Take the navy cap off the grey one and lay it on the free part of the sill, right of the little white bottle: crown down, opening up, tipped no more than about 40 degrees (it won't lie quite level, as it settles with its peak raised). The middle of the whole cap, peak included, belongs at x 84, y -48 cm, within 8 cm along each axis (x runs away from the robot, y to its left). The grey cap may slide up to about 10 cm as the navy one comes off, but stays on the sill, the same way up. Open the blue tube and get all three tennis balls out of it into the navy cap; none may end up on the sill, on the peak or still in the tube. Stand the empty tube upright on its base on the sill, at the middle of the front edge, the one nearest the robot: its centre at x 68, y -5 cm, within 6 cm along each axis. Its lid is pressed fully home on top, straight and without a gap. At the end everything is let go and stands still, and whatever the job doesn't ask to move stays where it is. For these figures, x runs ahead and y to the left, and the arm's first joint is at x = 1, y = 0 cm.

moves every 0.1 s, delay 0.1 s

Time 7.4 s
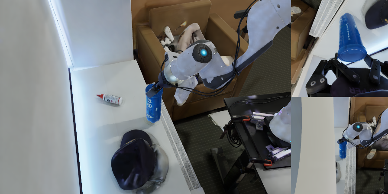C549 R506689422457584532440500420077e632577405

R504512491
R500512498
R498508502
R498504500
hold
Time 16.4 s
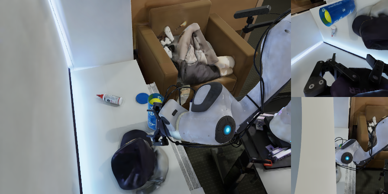C549 R500680366445562556502568426088e626584382

R510528437524490496500
R510529437524490496500
R508531442523491496500
R506532449521491497500
R499537469517493497500
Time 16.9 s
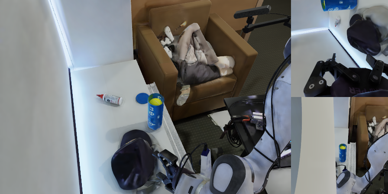C549 R505694337437542566516590459088e618598364

R494541483513495497500
R487543502508497498500
R485544508505497499500
R489533509502498499500
R493522505501499499500
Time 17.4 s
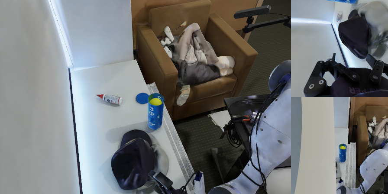C549 R501714334433531568521595477088e611615354

R497507500
R500503498
R501503499
R501502499
R501502500
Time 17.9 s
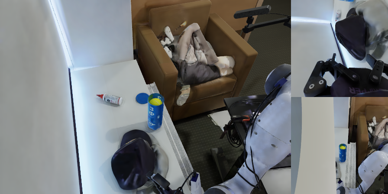C549 R500717335433531568522595478088e609618353

hold
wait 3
R495513507
R491525513500498500500
R485529518
R483520518
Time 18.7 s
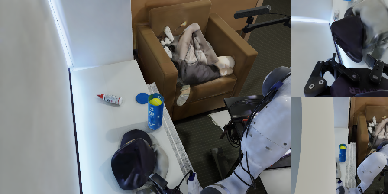C549 R498724338433531567523595479088e608621354

R482509515
R482508514
R487507511
R491504508
R497500502
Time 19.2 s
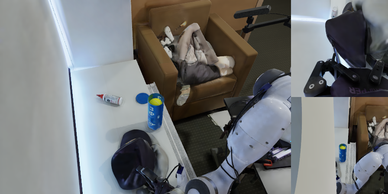C549 R490730346432531567522595478088e604626356

hold
hold
hold
R500497499504499504460
R501493498508499508460
R504492497510500511460
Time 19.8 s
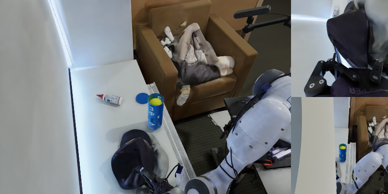C549 R490729346431527567520596482080e604627355

R504492496510500510460
R501487499508500509460
R499484501506500508460
R499474504504500505460
R498467506502500502461
